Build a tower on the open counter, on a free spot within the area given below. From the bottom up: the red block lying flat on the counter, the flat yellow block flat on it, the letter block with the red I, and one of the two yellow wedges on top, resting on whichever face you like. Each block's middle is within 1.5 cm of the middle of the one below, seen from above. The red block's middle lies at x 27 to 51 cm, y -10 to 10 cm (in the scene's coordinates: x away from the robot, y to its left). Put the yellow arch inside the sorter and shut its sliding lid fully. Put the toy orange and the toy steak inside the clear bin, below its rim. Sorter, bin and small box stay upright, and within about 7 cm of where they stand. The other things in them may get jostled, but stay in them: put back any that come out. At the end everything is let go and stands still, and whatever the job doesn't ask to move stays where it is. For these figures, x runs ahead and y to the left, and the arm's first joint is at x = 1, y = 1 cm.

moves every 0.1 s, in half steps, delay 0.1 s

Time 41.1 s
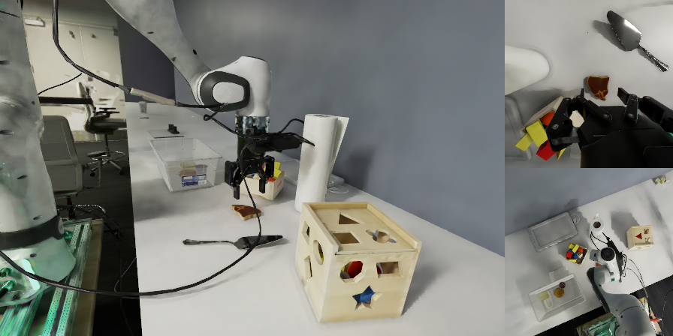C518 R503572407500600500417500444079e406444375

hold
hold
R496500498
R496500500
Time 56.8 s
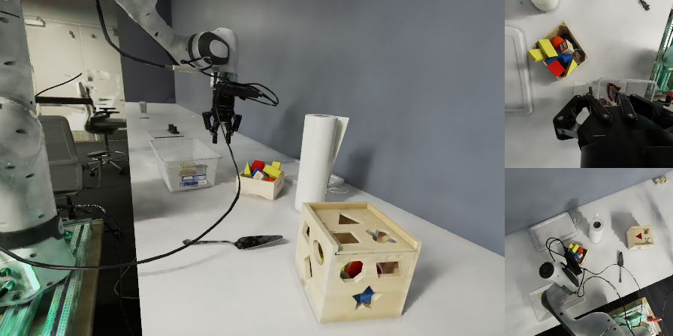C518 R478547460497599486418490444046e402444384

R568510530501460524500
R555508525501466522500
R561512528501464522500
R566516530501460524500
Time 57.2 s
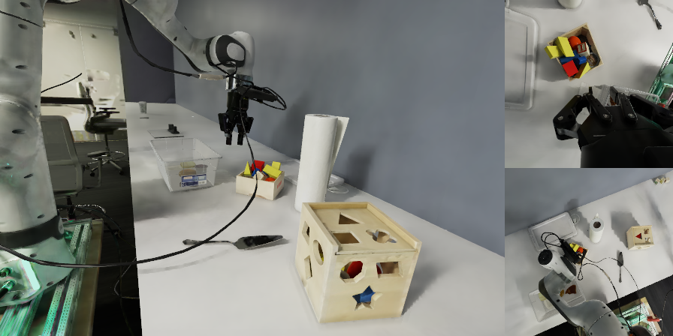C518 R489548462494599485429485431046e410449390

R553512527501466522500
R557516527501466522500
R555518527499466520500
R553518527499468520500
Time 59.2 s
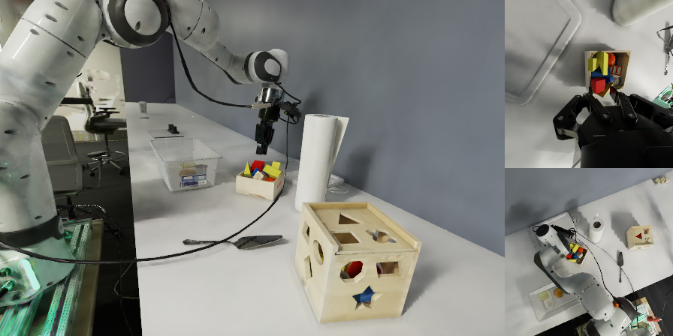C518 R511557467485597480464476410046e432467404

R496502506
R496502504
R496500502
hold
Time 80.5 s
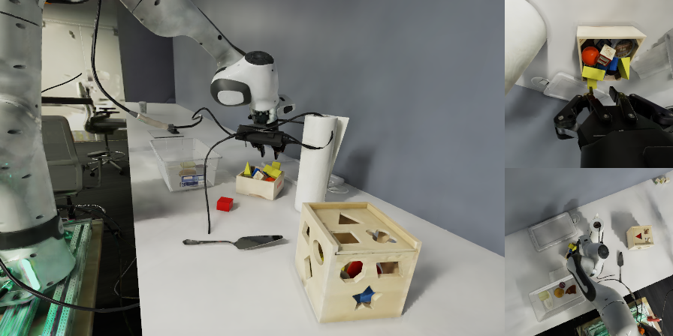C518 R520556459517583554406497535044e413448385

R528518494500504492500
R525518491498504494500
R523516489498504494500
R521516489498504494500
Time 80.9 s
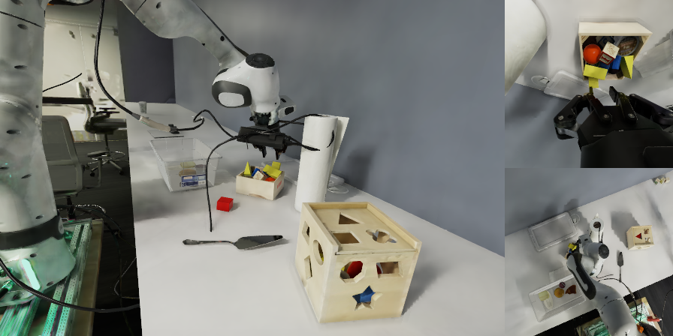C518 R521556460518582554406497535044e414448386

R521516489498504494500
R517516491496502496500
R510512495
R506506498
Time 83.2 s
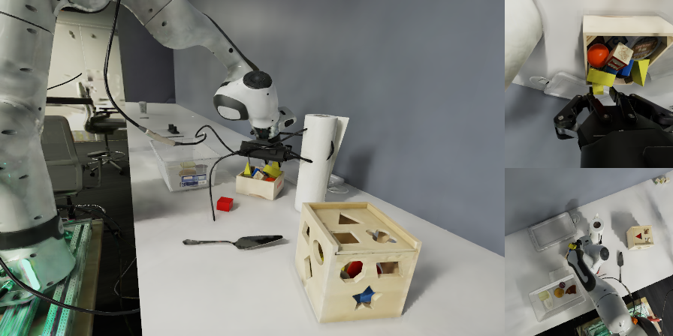C518 R524563462522578559407500536044e418451389

R517516517
R515516517
R513512513
R512508509
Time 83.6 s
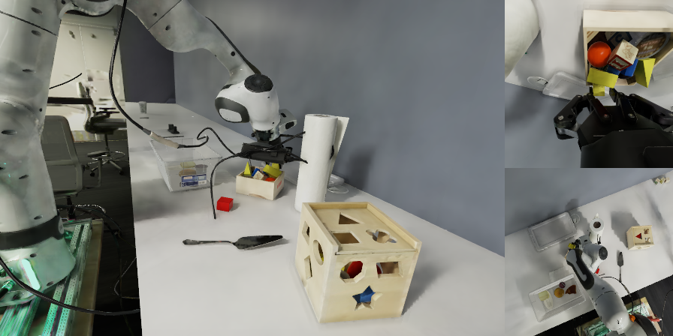C518 R524565464522578559407500536044e420453390

R510506507
R510504507
R508504504
R506502502
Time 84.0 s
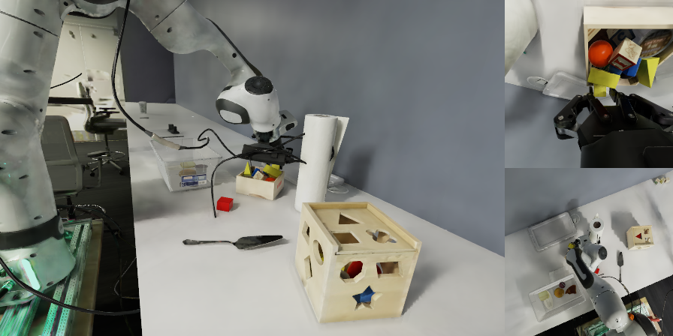C518 R525566464523577560407500536044e421453391

hold
hold
hold
hold
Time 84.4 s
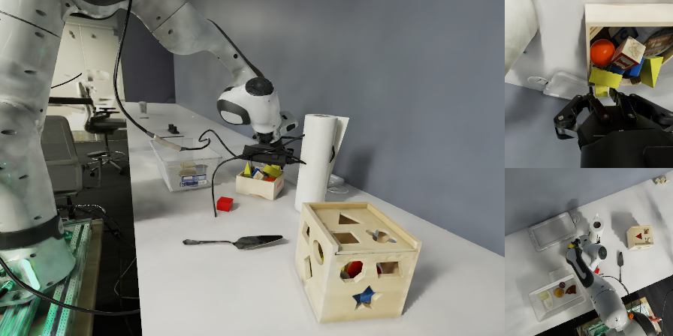C518 R526566464523577560407500537044e421454391

hold
R498500500500500500460
R498500500500500500460
R498500500500500500460
R498500500500500500468
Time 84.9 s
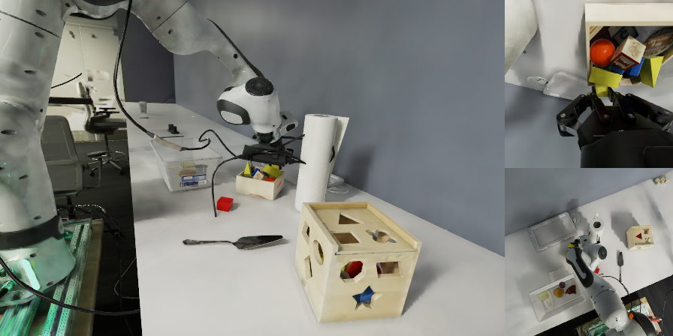C518 R526566465523577560407500537030e421454391

R498500500500500500473
R498500498500500500473
R498500498500500500473
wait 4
R502486506
R505470516
R509456525
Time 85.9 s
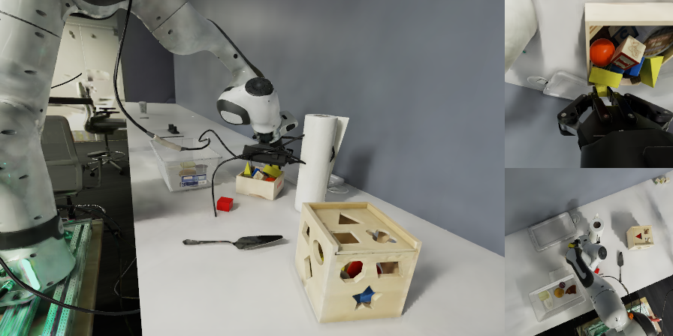C518 R526566465524576560407500537028e421454391

R510444531
R506424528
R502408526
R495426518
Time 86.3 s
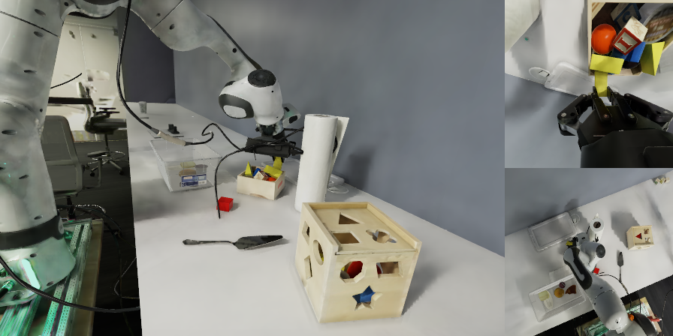C518 R529559468525576560407502537028e420453391

R489452509
R486478503500498508490
R484494499498498508490
R486498499498498508490
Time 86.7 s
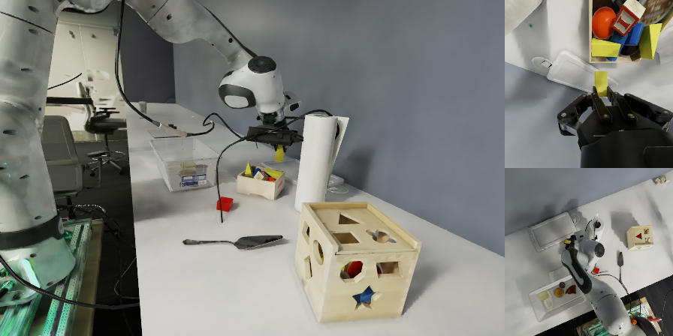C518 R530551470527575560407503537028e418451389

R484498501498498508490
R488496501498500506490
R492494502
R494494500
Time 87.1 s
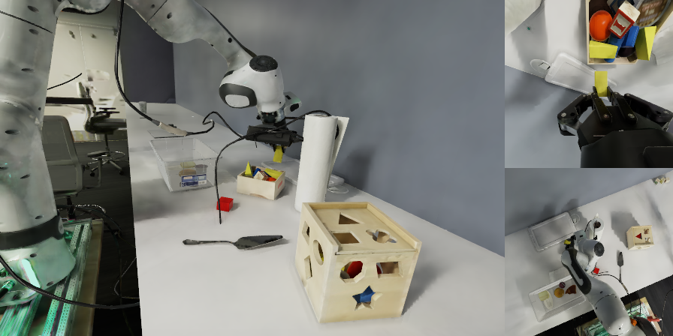C518 R528552470524577559407500537028e418451390

R496496500
hold
hold
R498502498
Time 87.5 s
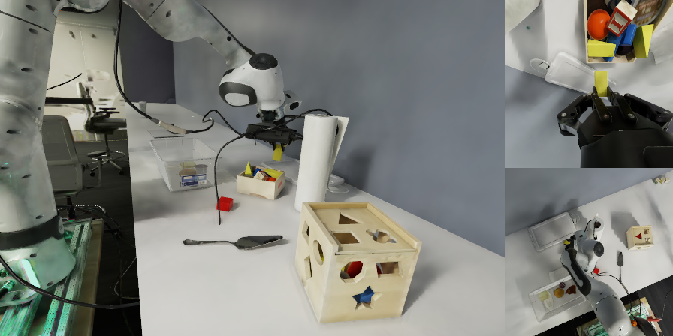C518 R528551470524577559407500537028e417451389

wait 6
R483488477490500503490
R465478456479500509490
R451468445475500511490
R440466436473500512490
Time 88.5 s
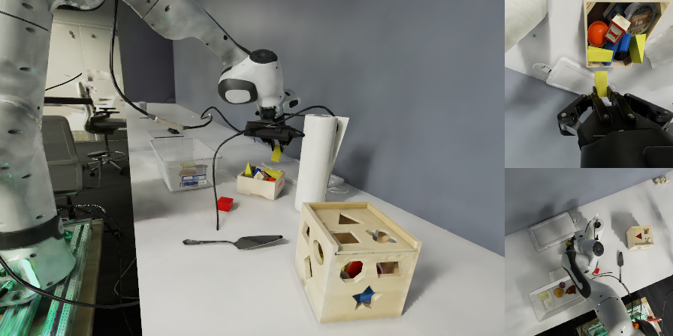C518 R526550466522581554407501537028e415450388

R432472430471502514490
R434480430473502514490
R434490428471502512490
R434498428471502512490
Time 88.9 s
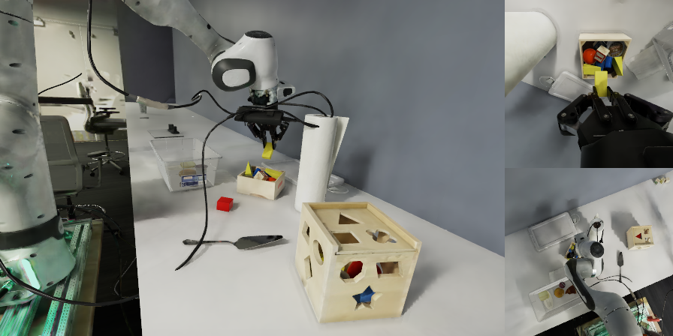C518 R516546454515591538407500537028e407445381

R438502432471502512490
R438508434471500512490
R440514434471500512490
R443516439473500510490
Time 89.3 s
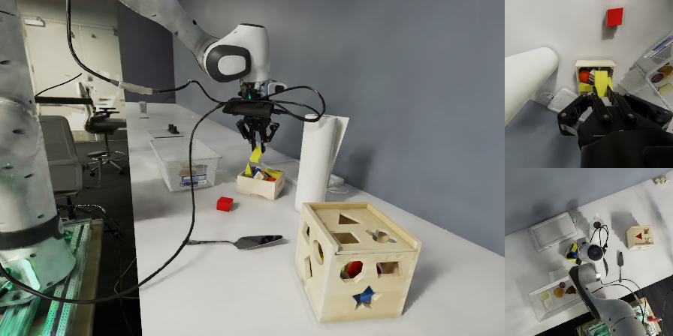C518 R506548443508597522407500537028e402443376

R445524441471502510490
R447530441471502512490
R451530445471502510490
R453538449471500510490
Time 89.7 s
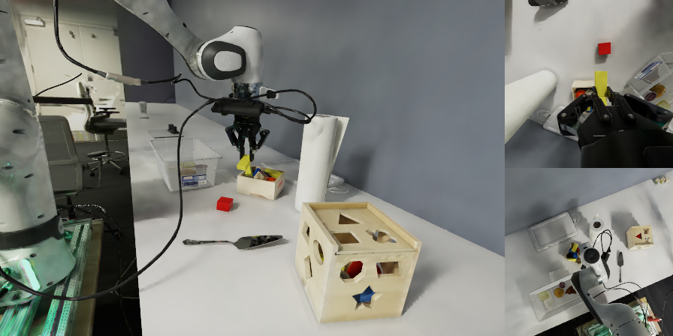C518 R499553433503600508407500537028e400442374

R455544451471500510490
R458544458473500510490
R464550464473500510490
R474552472473500510490
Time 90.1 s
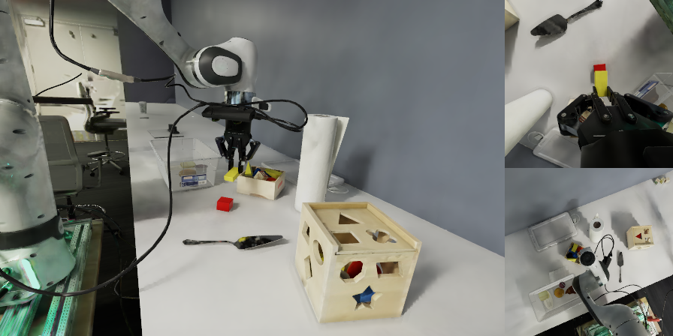C518 R491560424496600492407500537028e400442375

R481554481475500509490
R491550489480500507490
R498538500486500505490
R504532506490500503490
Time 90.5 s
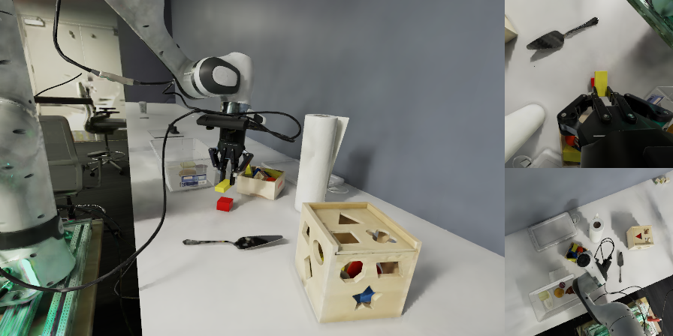C518 R486567418492598480407500538028e402443377

R507528510494500502490
R509524515
R511524515498500502490
R513524517
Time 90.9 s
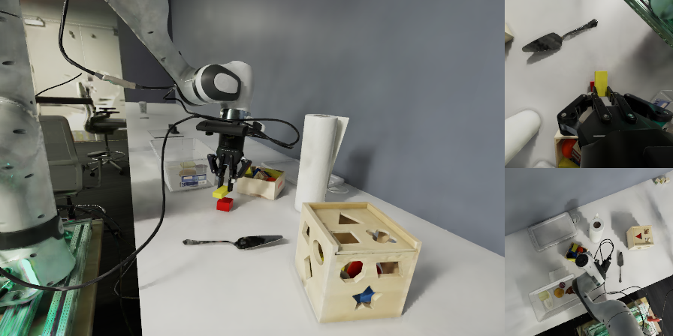C518 R484572416490597476407499538028e404444379

R513524517498500500490
R515524519
R517520521
R519516521
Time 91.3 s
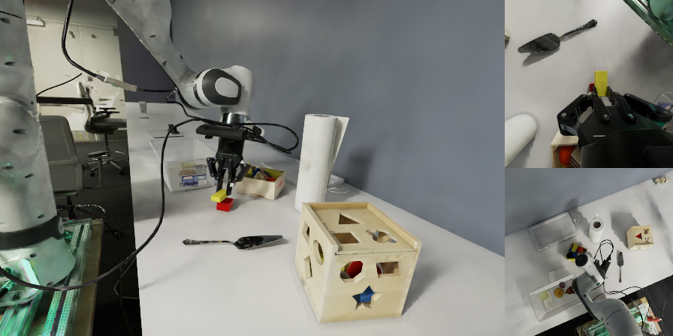C518 R483574416488596475408499538028e406444380

R521512523
R521508523
R523508523
R523508523
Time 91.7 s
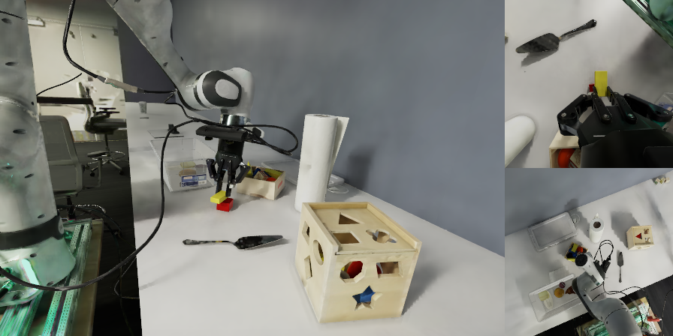C518 R483575416488596474408499538028e406445381

R521508521
R515506515
R510504509
R504502504
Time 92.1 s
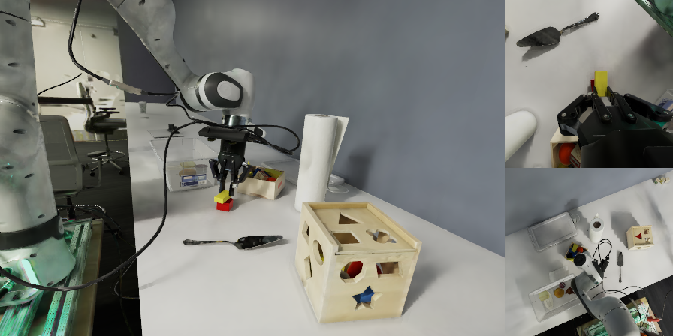C518 R486576418490596475407500538028e408445382

R502500500
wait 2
R498498498
R498498498
R496498498
R496498498
R496498498
R496498498
R496498500
R496498500
R496498500
R496498500500498500518
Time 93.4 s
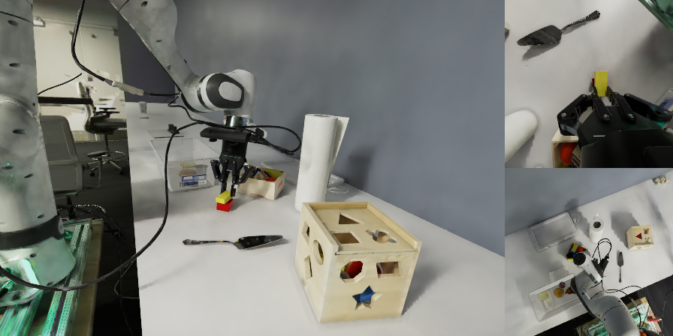C518 R486576419490596475407500538028e408446383

R496498500500498500518
R496498500500500500518
R496498498500500500511
R496498498
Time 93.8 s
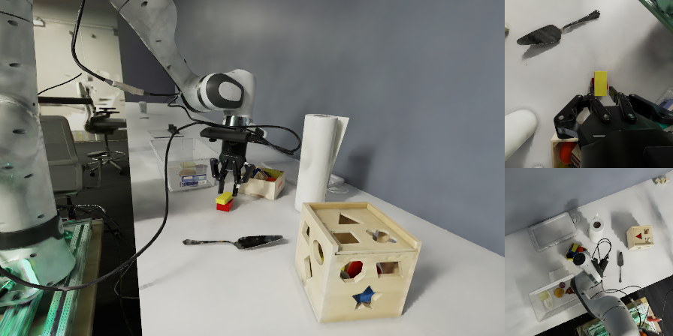C518 R486576419490596475407500538044e408446383

hold
hold
hold
hold
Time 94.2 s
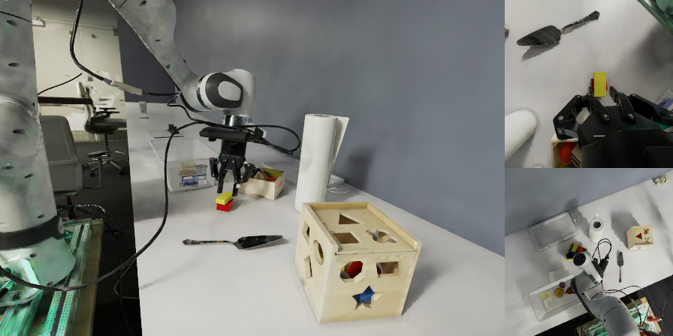C518 R486576419490596475407500538046e408445382

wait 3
R504474502506504500500
R508446506514508499500
R519436517526514498500
R527436524534518496500
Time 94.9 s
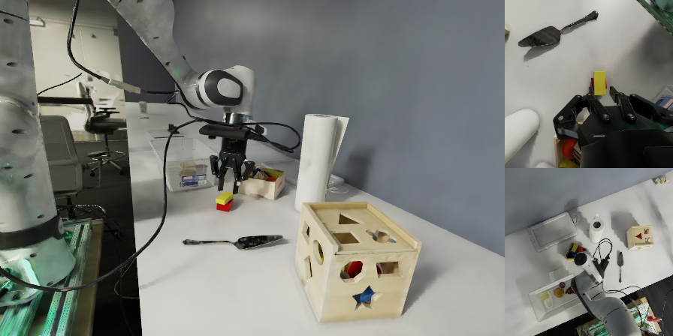C518 R487573419490597479408500540046e406445381

R536448530540520496500
R544462535544522495500
R550474539544522495500
R552482539545520493500
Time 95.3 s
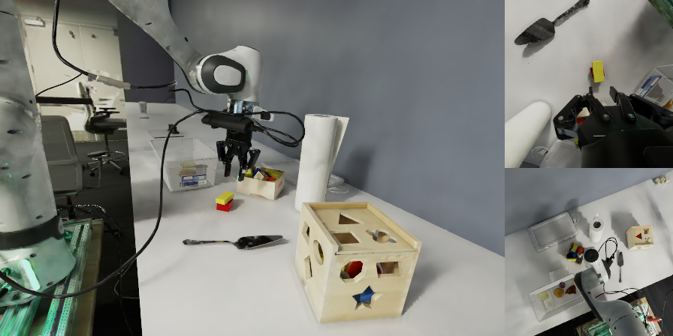C518 R491564424491600500414493551046e402443376

R552486541545520493500
R554488541545520493500
R554490541543522492500
R556494541543522492500
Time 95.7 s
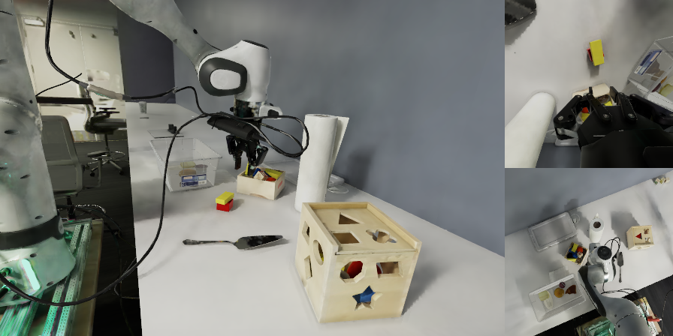C518 R498560431496597524421482559046e403443375

R542502529528514494500
R541508524524512493500
R541512524522510493500
R543514527524510493500
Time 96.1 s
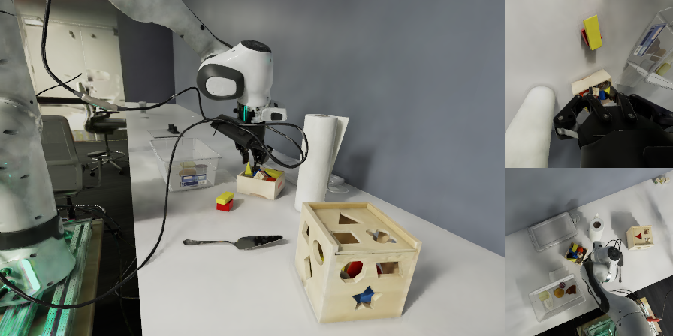C518 R504558437502590543427472563046e403443375

R537516518516508495500
R533520514514506495500
R531520514512506497500
R531520516512506495500
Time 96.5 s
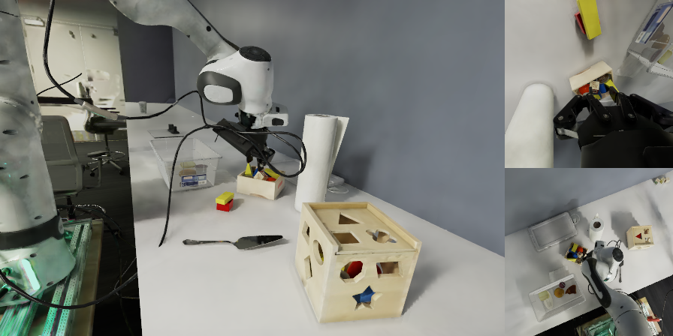C518 R507558439506586551430467564046e405444376

R531522514512504495500
R531522516512504495500
R531522516512504495500
R527520512506504494500
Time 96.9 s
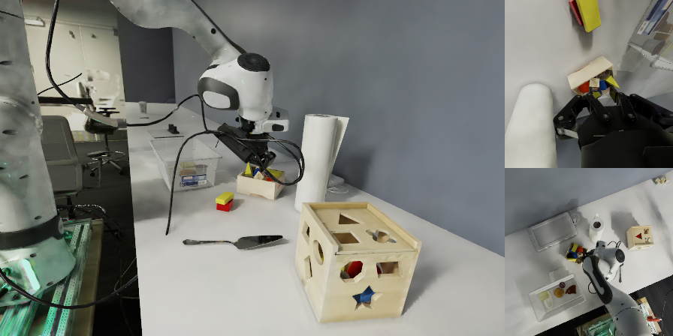C518 R508559441509582557432463564046e406444377

R526518508
R522514507
R520512507
R518512507
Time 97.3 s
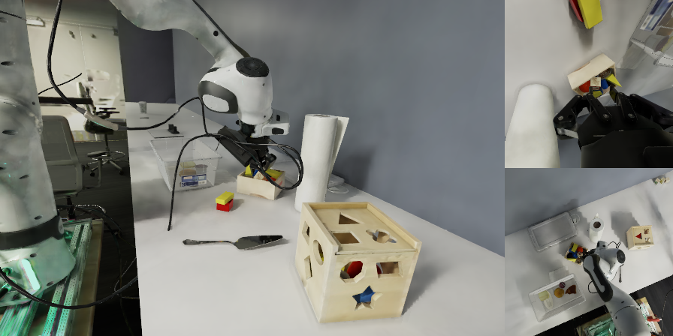C518 R509560441510581558434462564046e407445377

R518512507
R518512507
R514510507
R510506505
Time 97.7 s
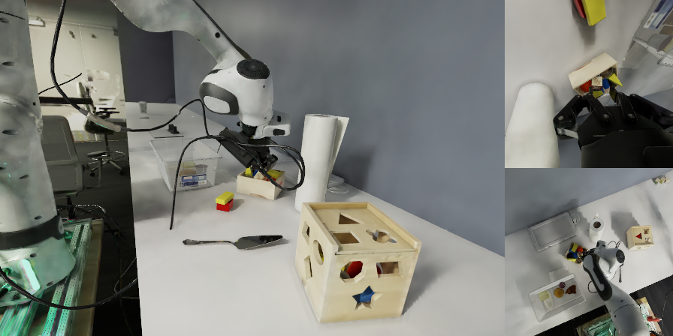C518 R511561442511581558433463564046e408445378

R504502502
hold
R498496500
R498496500
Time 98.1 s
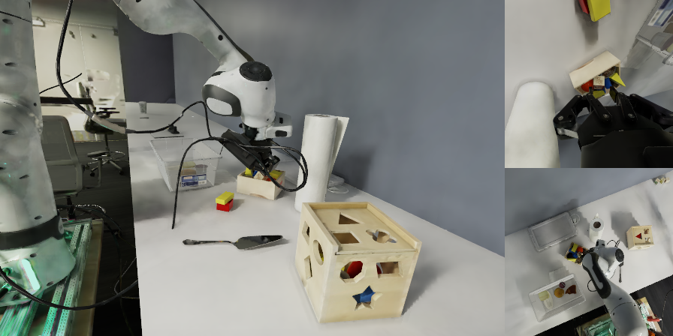C518 R512562442511581558432464564046e410446379

R496496500
R496498500
R496498500
R496498500
R496498500
R496498500
R498506504506504504495
R502514508512508507495
R503524512514510507494
R503532514512508507500
R503534512508504506500
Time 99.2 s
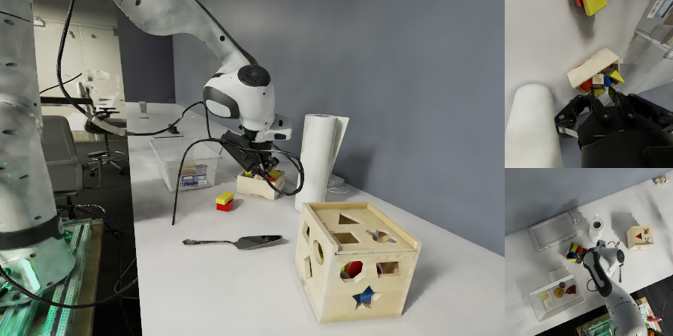C518 R513563444513577562437458565038e411446380

R503530512
R505524514
R507520516
R509520519
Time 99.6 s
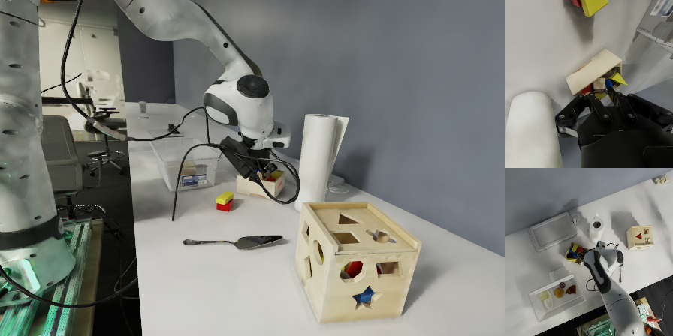C518 R512566445513577563438456565038e413447381

R511522517
R511520515
R511516511
R510512507
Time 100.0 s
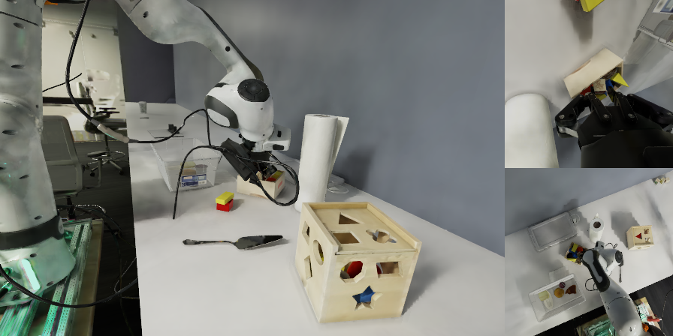C518 R512568447512576564438456565038e414448383

R510508505
R510508505
R508506504
R506506502
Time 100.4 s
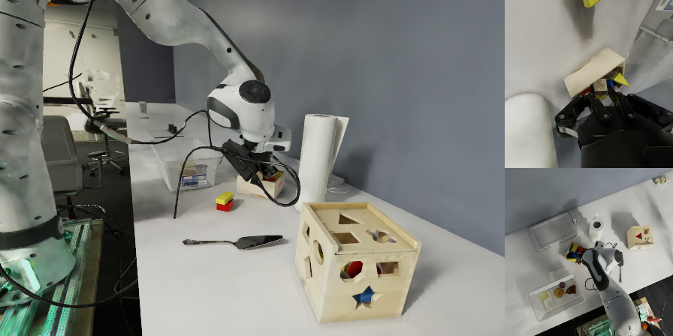C518 R513568447512576564438456565038e415448383

R502504500
hold
hold
hold
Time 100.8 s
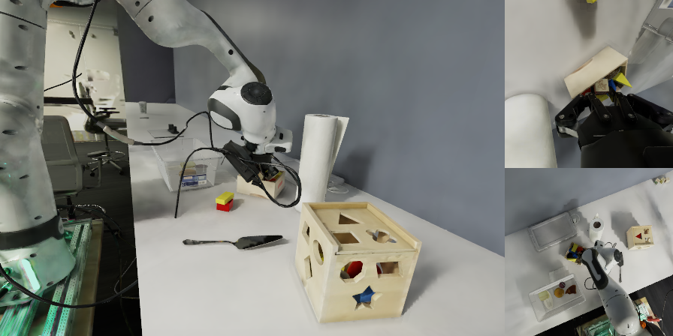C518 R514569448512577563438456565038e416449384

hold
hold
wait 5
R498498500500500500462
R498498500500500500462
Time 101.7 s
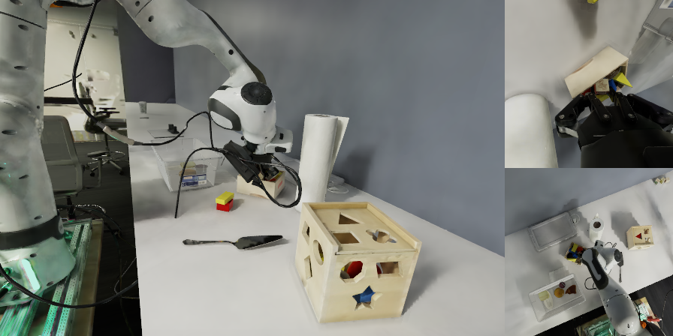C518 R514569448512576563438456565037e416449384

R498498500500500500465
R498498500500500500470
R498498500500500500470
R498498500500500500470
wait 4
R506474494
R515452489
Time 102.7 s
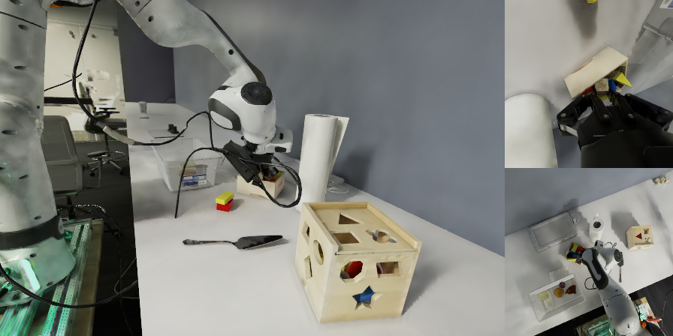C518 R514569448512576563438456565030e415448383

R517418487
R513392487
R505414490
R496448494
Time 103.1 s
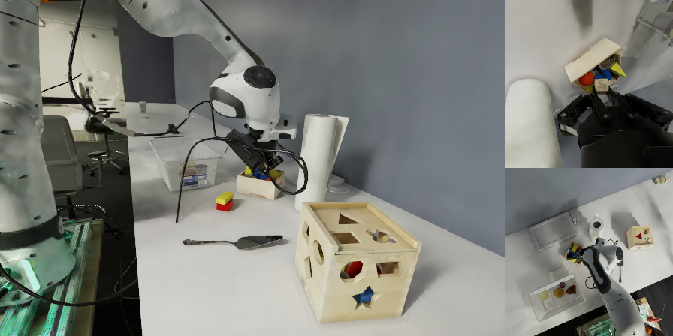C518 R517558447514576564437457565030e412447381

R492482494
R492506492498500508490
R492512492498500508490
R492512492498500506490
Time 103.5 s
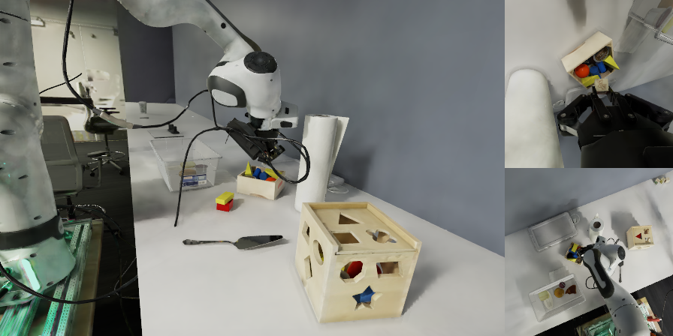C518 R517553447514575565437456564030e409445378

R494510494
R498508496
R500504500
hold
